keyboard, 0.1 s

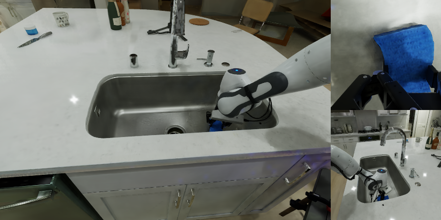R 293 685 590, 0 100 -1, -98 0 21, 54. Camera 464, 2 69 72, 100 -3 0

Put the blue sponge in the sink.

> x39
